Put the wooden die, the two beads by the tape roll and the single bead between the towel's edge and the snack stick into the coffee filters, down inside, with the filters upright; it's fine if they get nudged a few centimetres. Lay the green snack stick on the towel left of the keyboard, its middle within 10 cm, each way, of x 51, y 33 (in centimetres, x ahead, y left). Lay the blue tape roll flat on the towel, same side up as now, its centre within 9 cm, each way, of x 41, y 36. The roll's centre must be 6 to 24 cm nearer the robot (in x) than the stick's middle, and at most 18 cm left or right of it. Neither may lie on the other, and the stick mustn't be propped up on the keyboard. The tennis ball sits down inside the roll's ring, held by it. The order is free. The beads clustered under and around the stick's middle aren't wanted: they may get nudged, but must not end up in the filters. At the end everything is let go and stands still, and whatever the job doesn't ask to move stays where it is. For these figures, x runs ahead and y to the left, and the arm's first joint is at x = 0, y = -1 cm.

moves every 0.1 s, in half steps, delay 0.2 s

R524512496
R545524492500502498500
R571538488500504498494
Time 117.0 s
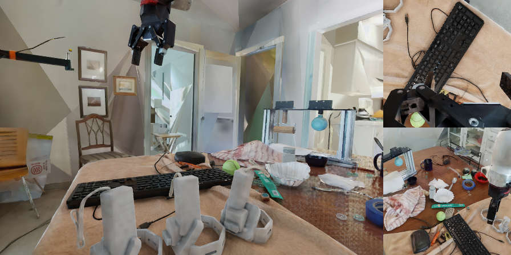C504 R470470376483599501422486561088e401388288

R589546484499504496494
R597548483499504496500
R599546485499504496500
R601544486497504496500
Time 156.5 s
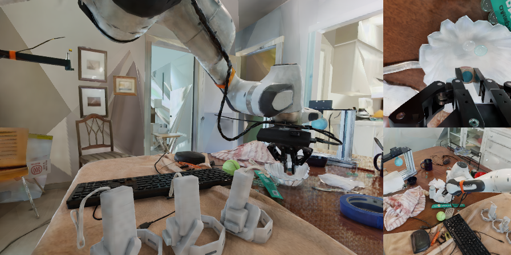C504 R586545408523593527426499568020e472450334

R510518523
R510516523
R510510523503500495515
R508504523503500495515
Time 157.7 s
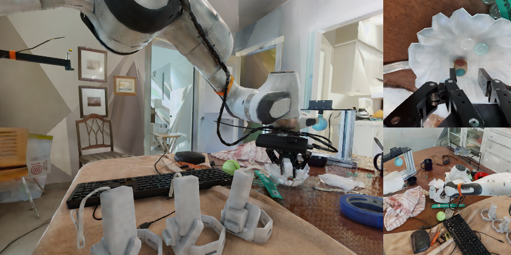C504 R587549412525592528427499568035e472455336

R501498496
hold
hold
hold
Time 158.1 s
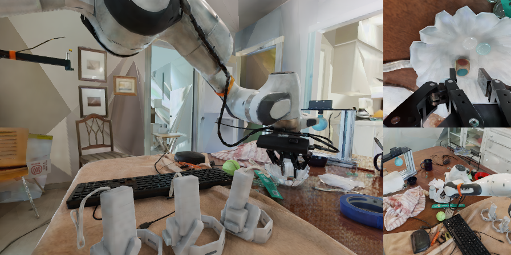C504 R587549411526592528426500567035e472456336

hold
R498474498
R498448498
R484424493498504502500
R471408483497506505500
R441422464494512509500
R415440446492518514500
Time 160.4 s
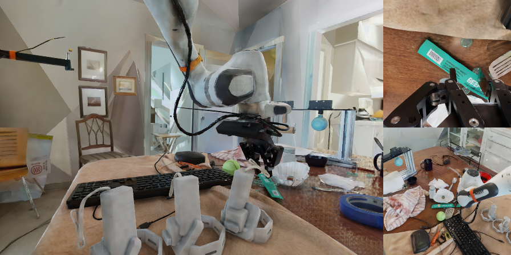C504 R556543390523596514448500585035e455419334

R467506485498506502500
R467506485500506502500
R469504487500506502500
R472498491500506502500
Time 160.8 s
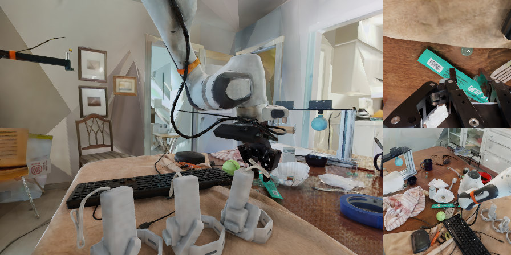C504 R554545388522597513449500586035e455419334

R475494494
R477492496
R477492496
R477492496
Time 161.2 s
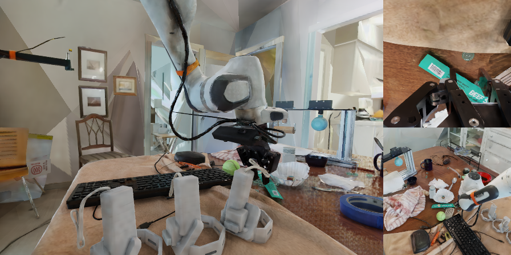C504 R553546387523597513449500586035e455419334

R479492498
R485492497
R493496497
R499498496
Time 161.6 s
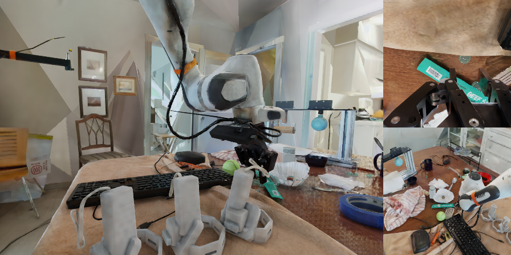C504 R551546387522597513450499587035e454418333

R503502495
R504504497
R504504501
R504502501
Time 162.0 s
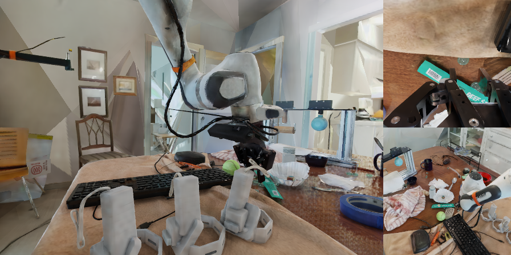C504 R550545387522597513451499587035e453417333

R505502503
R504502501
R504502501
R504502501
R504502501
R504502501
R504502501
R504502501
R504502501
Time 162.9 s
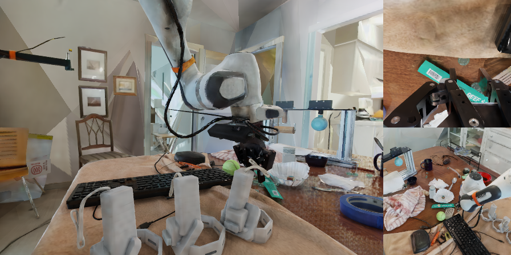C504 R550545387522597513451500587035e453417333

R504502501
R504502501
R502502502
hold
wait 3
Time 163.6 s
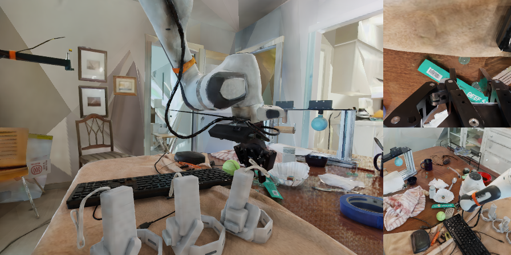C504 R551545387522597513451500587035e453418334

R503510504492500514500
R505522505483500529500
R505532505478500538500
R509534506478500538500
R511532506485500529500
R509532505489500520500
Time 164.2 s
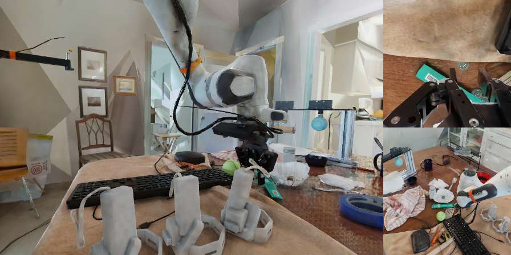C504 R550548387510599506451500587035e455421335

R507528503494500511500
R500524502497500509500
R496520501499500506500
R494516499499500506500
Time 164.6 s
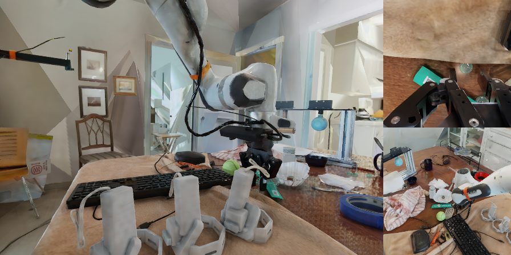C504 R552552388502600500451501587035e459428337

R494512499
R494508499
R494508499
R492508499
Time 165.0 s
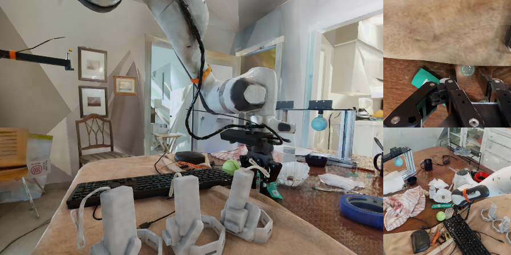C504 R552554388502600500451501587035e460430338

R492508499
R492508499
R492508499
R494508499
R494508499
R492508499
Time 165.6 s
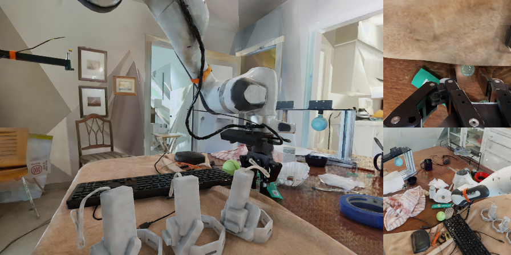C504 R552554388501600500451501587035e460430338

R494508499
R494506499
R494506499
R491502497
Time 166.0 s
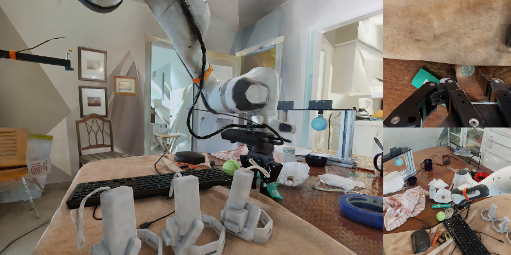C504 R552555388500600500451500587035e461430338

R489498498
R489500498
R489502498
R489502498
R489502498
R489502498
R489502498
R489502498
R489502498
R489502498
R489502498
R489496498
R489490498
R489490498
R489490498
R489494498
R489498498
R491502497
R491504497
R491504497
R491504497
R491504497
R491504497
R491504497
R491504497
R491504497
R491504497
R487494496
R485484495
R485484495
R485484495
R489488496
R491490497
R491490497
R491490497
R491490497
R491490497
R491490497
R491490497
R494490499
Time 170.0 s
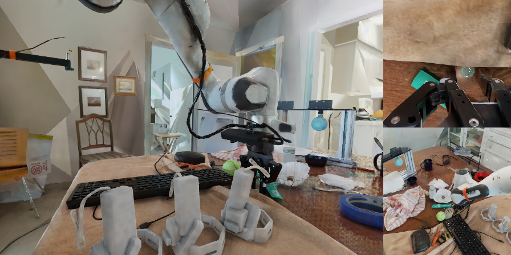C504 R551555387499600499451500587035e461430338

R498490500
R500492500
R502494502
hold
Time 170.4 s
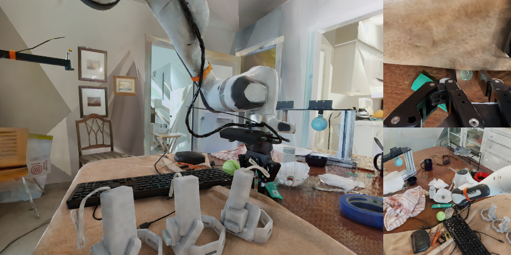C504 R550554387499600499451500587035e460429337

hold
R502504502
R502504502
R504504501
R504502501
R504502501
R504502501
R504502501
R504502501
R504502501
R504502501
R504502501
R504502501
R504502501
R504502499
R502508500
R502514500
R502516500
R502514500
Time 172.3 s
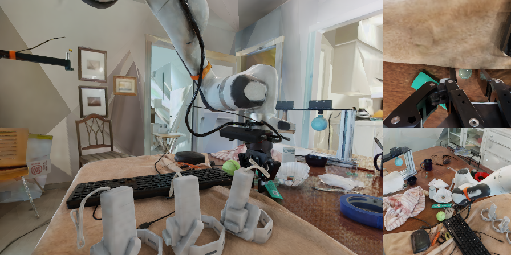C504 R550553387499600500451500587035e460429337

R502510502
R500506502
R500506500
R500506500
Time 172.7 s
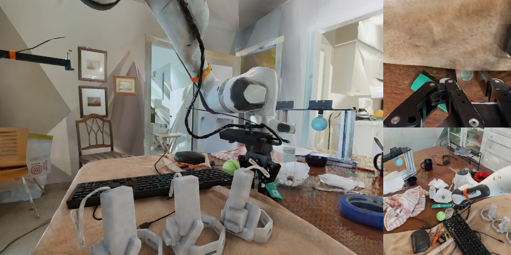C504 R550555387500600500451500587035e460429337

R500506500
R500506500
R500506500
R500506500
R500506500
R500506500
R500506500500500500466
R500506500500500500466
R500506500500500500470
R501506496500502500481
R501506496500502500483
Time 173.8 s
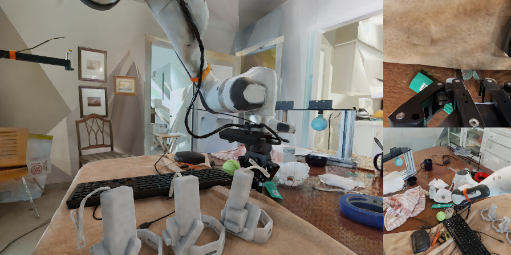C504 R550554388500600500450500587019e460429337

R501506496500502500483
R501506496500502500483
R501506496
R501506496
R501506496
R501506496
R501506496
R501506496
R501506496
R501506496
R501506496
R501506496
R501506496
R501506496
R503480495
R504456497
R513412504502502498490
R520372511505502493490
R530364519505502491490
R534372522505500491490
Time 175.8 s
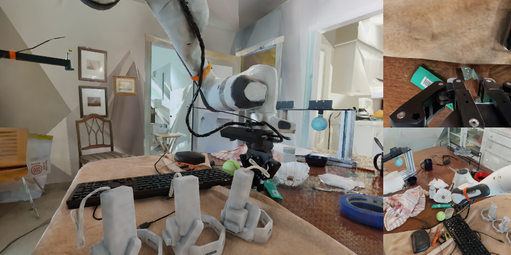C504 R552551389502600501451500587018e460429337

R544406531505502491490
R555440537505502491490
R564462540505502491490
R573484544505504491490
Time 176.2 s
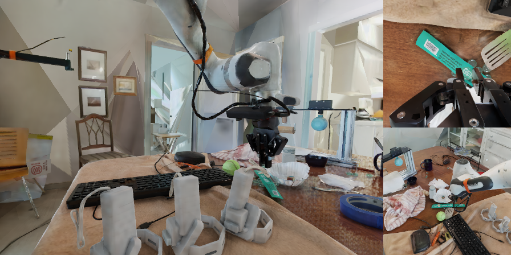C504 R561535395510599506450499586018e459426336

R581498547505504491490
R581520547505504491490
R575532544505506493490
R557528535505506495490
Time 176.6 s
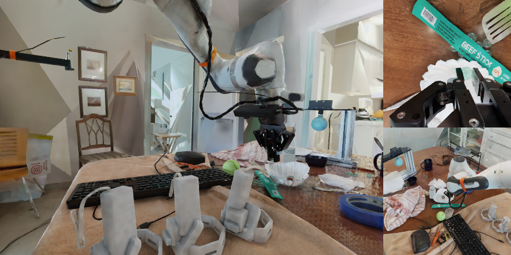C504 R569534401515598509449500586018e461432338

R541528527504506499490
R530524521504506499490
R523518516504506501490
R519512513504508501490
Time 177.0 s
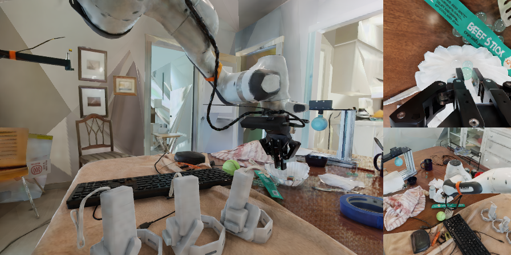C504 R576542405519598509448502586018e466443340

R514506510505508503490
R512502508505508503490
R509500506505506503490
R507498507505506503490
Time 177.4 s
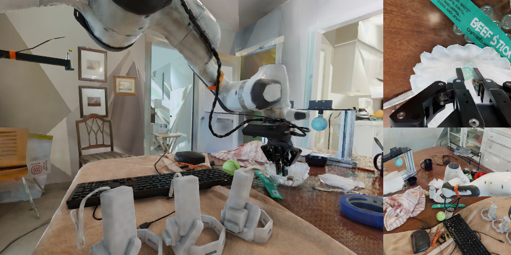C504 R578547406519598509448502586018e467449341

R505496505505506503490
R505494505505506503490
R505494505505506503490
R505488505505506503517
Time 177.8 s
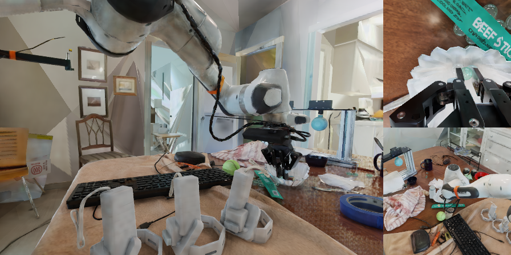C504 R579550406519598509448502586018e468452341

R505488505505506503517
R503486504505506503517
R502486502505508503507
R502484502505508503500
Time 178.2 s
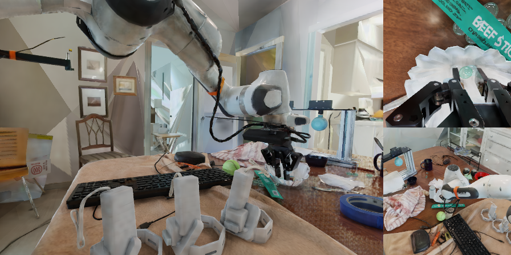C504 R579551407519598509448502586031e468453341

R502484502505508503500
R502484502505506503500
R500488502
R496490501
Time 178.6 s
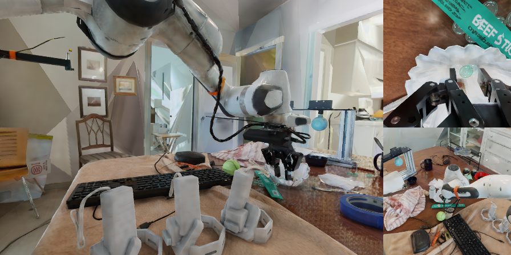C504 R580550407520598510450501587035e469454341

R494494501
R494498501
R494498499
R496498499
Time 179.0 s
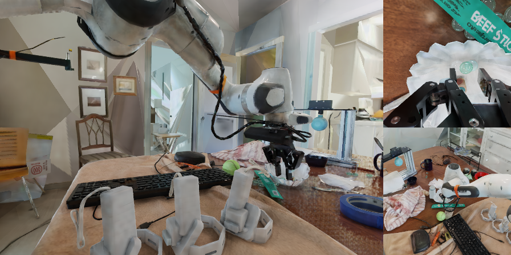C504 R580549407519598511451500587035e469454340

R496498499
R498498498
R498498498
R498498498
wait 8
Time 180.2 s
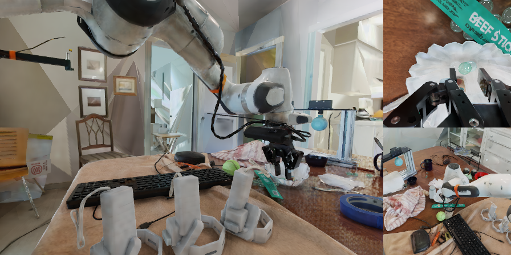C504 R579549407518598511451499587035e469453340

R500474500
R500448500
R504426487498496500500
R508414474498494500500
